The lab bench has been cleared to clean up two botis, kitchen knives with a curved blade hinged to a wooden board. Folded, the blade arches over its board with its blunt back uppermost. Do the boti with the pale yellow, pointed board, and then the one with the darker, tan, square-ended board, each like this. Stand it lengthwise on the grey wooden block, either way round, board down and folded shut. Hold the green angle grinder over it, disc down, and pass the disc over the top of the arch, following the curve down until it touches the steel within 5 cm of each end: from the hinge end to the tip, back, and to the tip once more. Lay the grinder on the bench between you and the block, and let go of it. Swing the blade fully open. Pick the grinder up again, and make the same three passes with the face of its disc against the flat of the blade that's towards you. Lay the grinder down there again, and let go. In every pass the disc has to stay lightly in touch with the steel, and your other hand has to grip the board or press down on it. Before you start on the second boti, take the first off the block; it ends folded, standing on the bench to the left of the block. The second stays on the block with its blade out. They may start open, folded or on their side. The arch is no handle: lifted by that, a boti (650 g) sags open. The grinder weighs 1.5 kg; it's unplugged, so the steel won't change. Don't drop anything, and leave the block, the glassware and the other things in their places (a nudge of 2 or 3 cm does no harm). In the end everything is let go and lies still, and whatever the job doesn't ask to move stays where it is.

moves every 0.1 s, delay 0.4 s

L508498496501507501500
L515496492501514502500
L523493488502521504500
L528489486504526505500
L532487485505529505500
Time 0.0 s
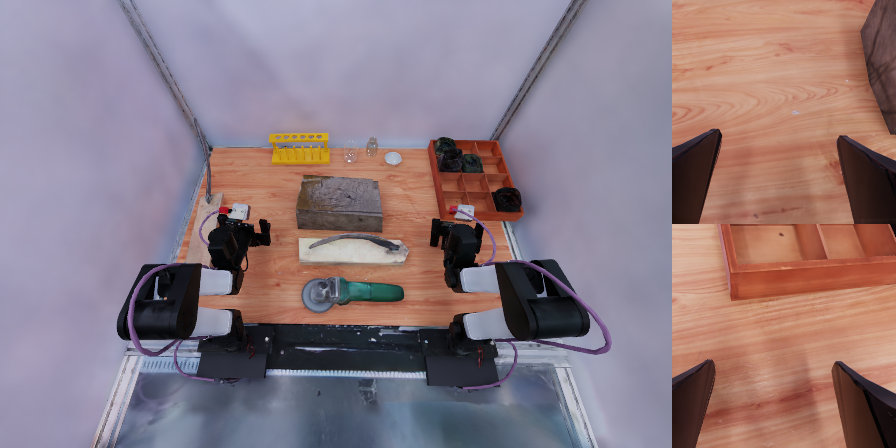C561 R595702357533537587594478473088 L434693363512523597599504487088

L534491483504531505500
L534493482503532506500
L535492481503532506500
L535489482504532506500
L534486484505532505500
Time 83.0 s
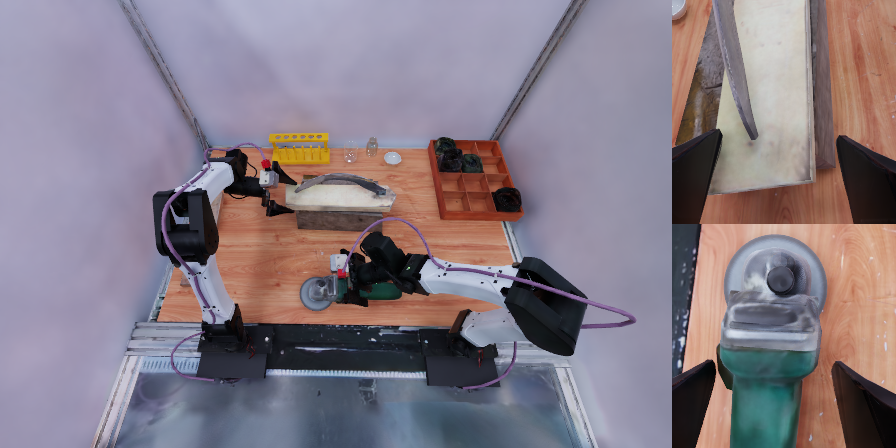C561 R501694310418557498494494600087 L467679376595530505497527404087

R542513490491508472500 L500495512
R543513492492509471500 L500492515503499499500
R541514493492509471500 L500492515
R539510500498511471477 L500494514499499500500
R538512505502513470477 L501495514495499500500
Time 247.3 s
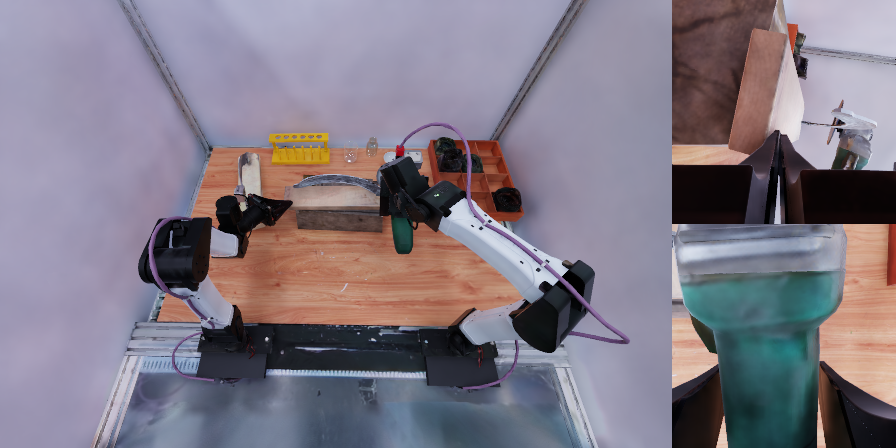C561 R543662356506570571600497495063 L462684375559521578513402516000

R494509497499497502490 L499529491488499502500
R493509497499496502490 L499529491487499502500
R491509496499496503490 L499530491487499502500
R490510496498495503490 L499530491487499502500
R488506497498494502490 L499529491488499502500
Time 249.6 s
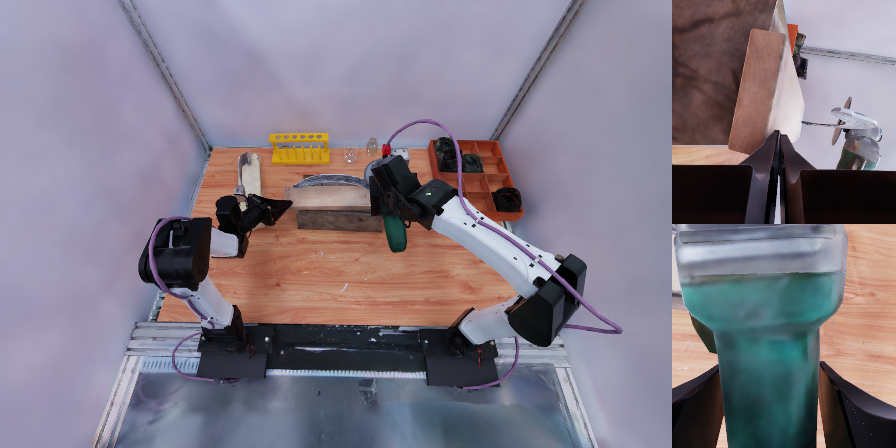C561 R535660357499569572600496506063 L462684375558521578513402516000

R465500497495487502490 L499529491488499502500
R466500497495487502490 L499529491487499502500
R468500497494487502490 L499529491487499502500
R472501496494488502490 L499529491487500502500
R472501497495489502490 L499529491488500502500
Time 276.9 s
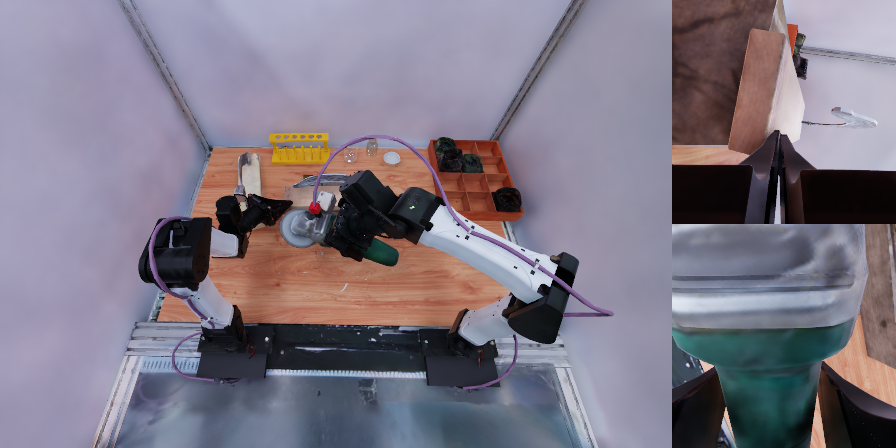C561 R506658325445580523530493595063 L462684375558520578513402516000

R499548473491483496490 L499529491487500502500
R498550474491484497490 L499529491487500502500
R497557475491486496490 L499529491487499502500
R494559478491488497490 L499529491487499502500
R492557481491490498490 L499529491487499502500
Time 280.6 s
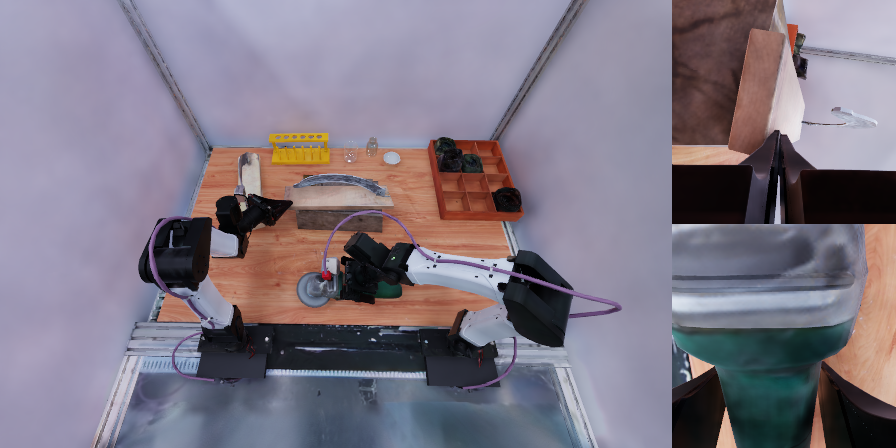C561 R512702308450586501503501600063 L462684375558520578513402516000

R499510502 L499529491487499502500
R499510501 L499529491487500502500
R500510501 L499529491487500502500
R500511501 L499529491487500502500
R501509500 L499529491487500502500
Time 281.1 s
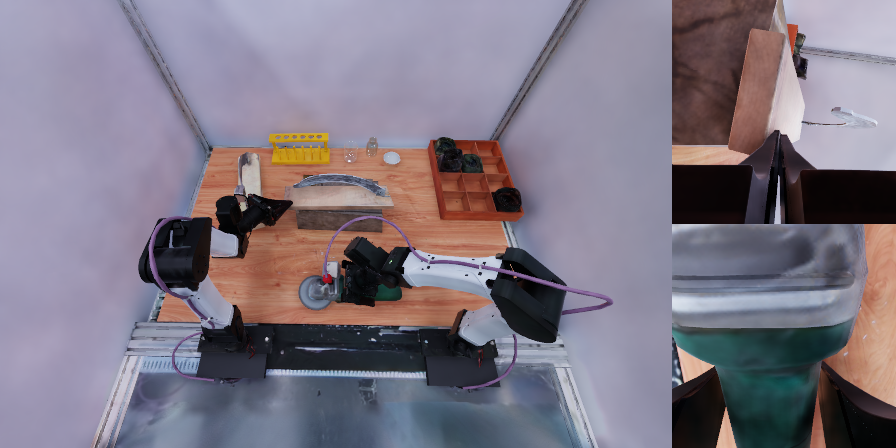C561 R513707308450587500503501600063 L462684375558520578513402516000

R502507500 L499529491487499502500
R503505500 L499529491487499502500
R503505500 L499529491487499502500
R504505499 L499529491487500502500
R504505499 L499529491487500502500
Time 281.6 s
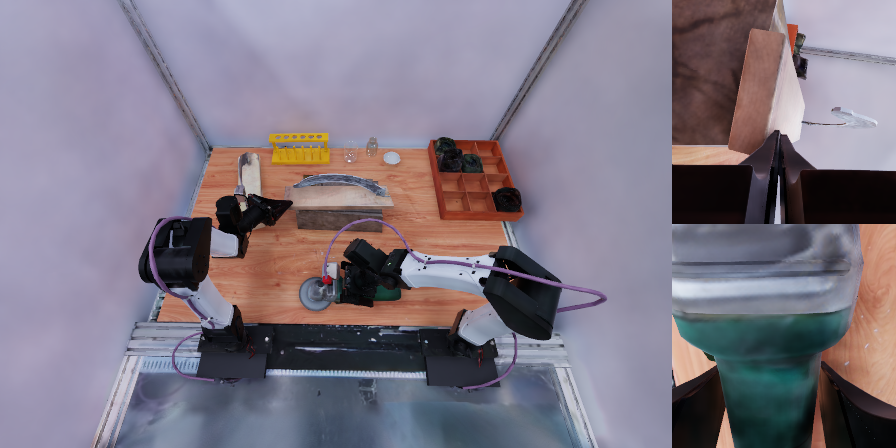C561 R512709308449586501503501600063 L462684375558520578513402516000

R504505499 L499529491487500502500
R504505499 L499529491487500502500
R504505499500501499526 L499529491487499502500
R504505499500501499526 L499529491487499502500
R504505499500501499525 L499529491487499502500
R520514494497502491500 L499529491487500502500
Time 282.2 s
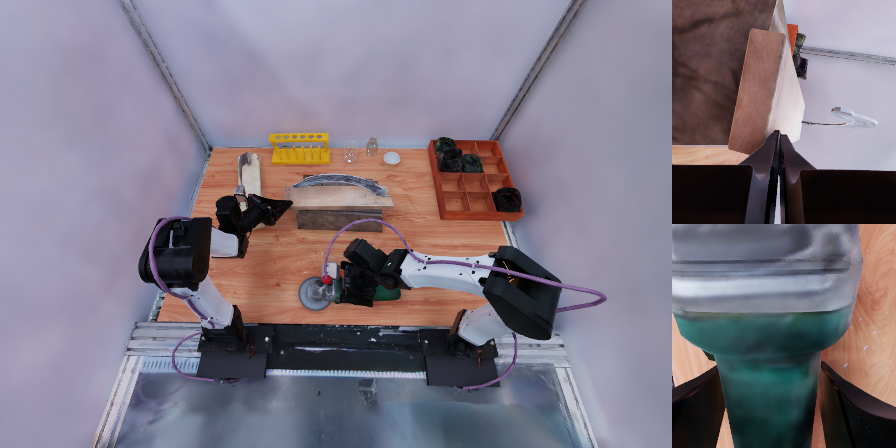C561 R512709308449586501503501600063 L462684375558520578513402516000

R528520491495502486500 L499529491487500502500
R528521491495502486500 L499529491488500502500
R528520491495502486500 L499529491488500502500
R527520491495502486500 L499529491487499502500
R525519490495502487500 L499529491487499502500
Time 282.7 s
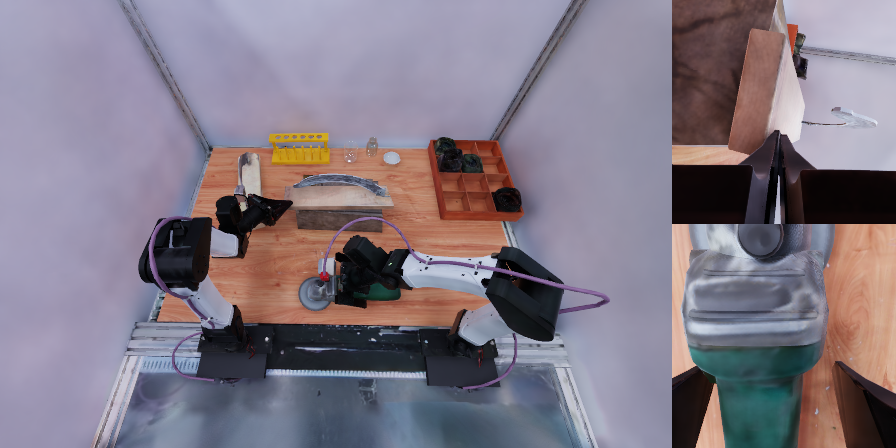C561 R506705311439579503501497600088 L462684375558520578513402516000

R520515491495501490500 L499529491487499502500
R515510492496500493500 L499529491487500502500
R509493495497500496500 L499529491487500502500
R504477497 L499529491487500502500
R500462499500500504500 L499529491487499502500
R492446504502500510500 L499529491487499502500
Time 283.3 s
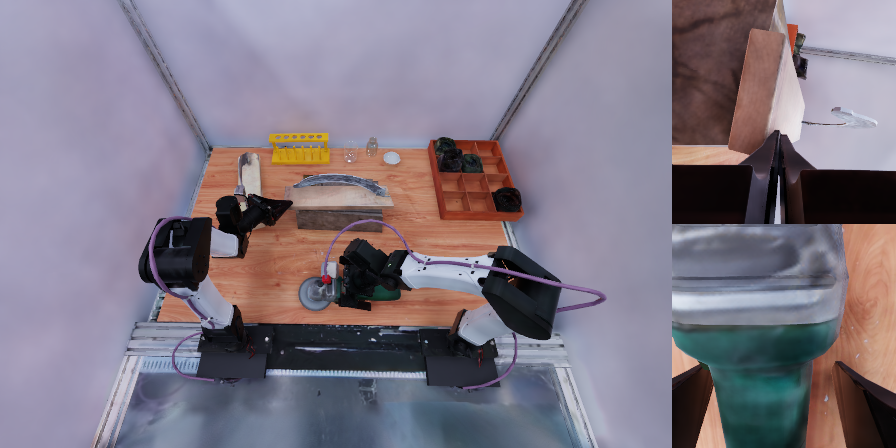C561 R511709309447584502502499600088 L462684375558520578513402516000

R488439506503500518500 L499529491487499502500
R489440505502500521500 L499529491487500502500
R490449502500499520500 L499529491487500502500
R490456499500498519500 L499529491487500502500
R491465497499497515500 L499529491487500502500
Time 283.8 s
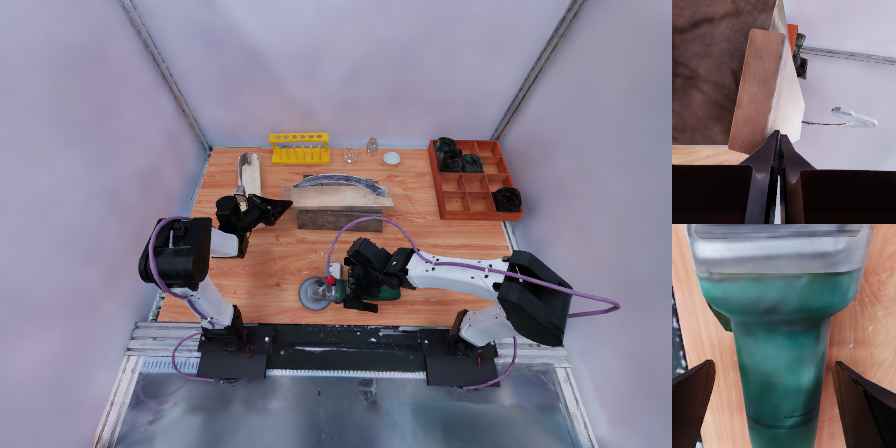C561 R515704307449586500503501600088 L462684375558520578513402516000

R491471497499497513500 L499529491487499502500
R492478498499497510500 L499529491487499502500
R492483498499498508500 L499529491487499502500
R493485499500498507500 L499529491487500502500
R493486499500498506500 L499529491487500502500
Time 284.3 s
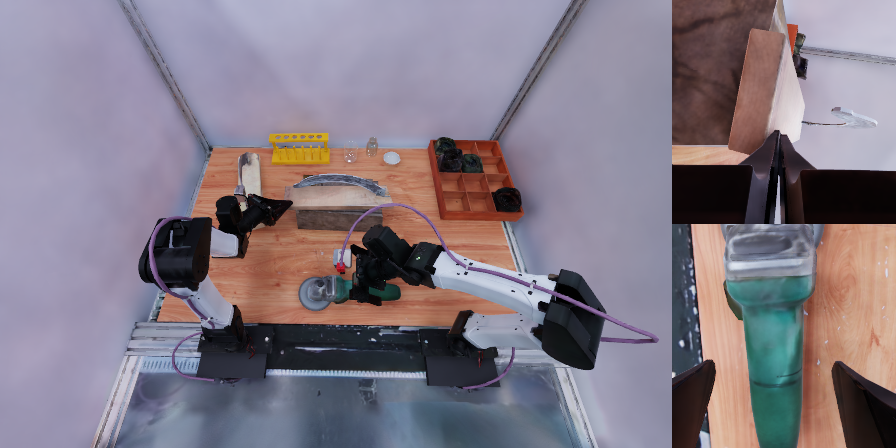C561 R514690309435576503504500600088 L462684375558520578513402516000

R493486499500498506500 L499529491487500502500
R493486500500498506500 L499529491487500502500
R493487500500498506500 L499529491487499502500
R494489501501499505500 L499529491487499502500
R495491502501499503500 L499529491487499502500
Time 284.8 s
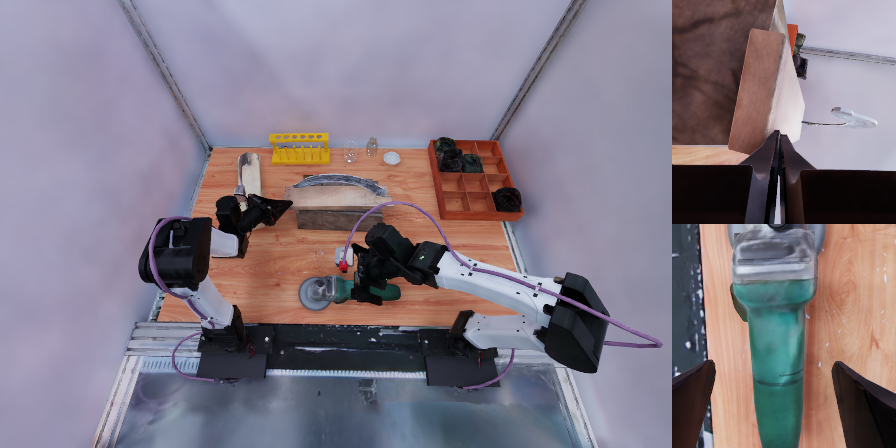C561 R513688308433574502504501600088 L462684375558520578513402516000

R495493503 L499529491487500502500
R496495503 L499529491487500502500
R497498503 L499529491488500502500
L499529491488499502500
L499529491487499502500
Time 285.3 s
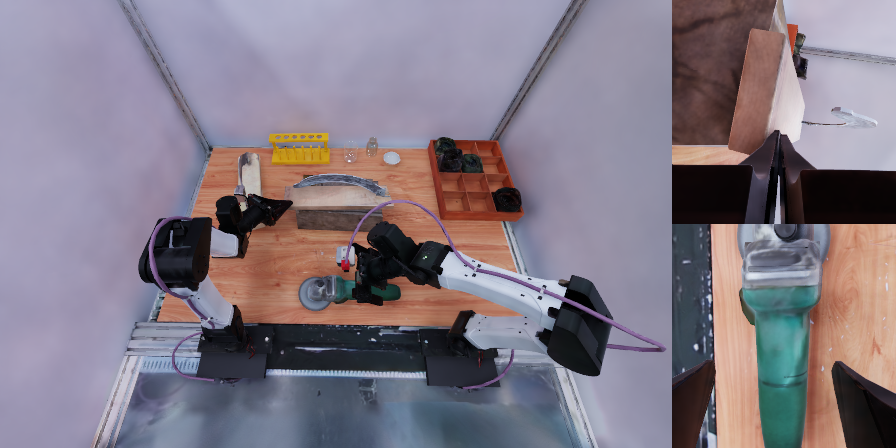C561 R513686307430571500502502600088 L462684375558520578513402516000

L499529491487499502500
L499529491487500502500
L499529491487500502500
L499529491487500502500
L499529491487500502500
L499529491487499502500
L499529491487499502500
R499514501 L499529491487499502500
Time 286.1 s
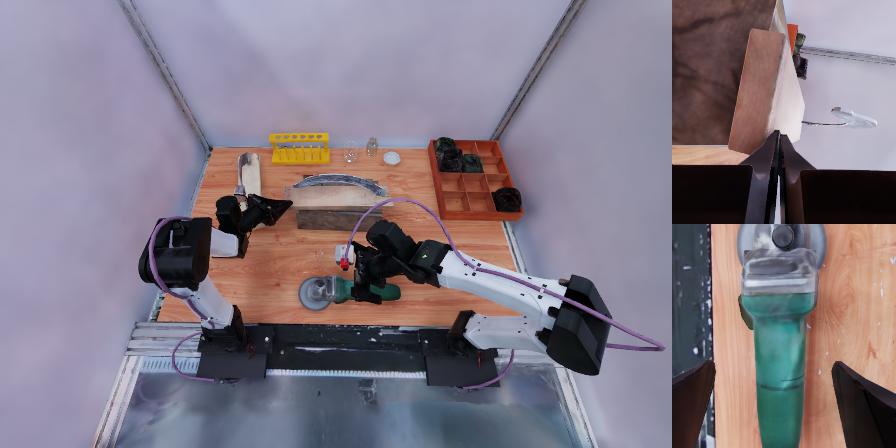C561 R512685308429571500502502600088 L462684375558520578513402516000

R497530501501501501500 L499529491487500502500
R498530500 L499529491487500502500
R502541497 L499529491487500502500
R501538498 L499529491487500502500
R500531499 L499529491487499502500
R502532497 L499529491487499502500
R502527498 L499529491487499502500
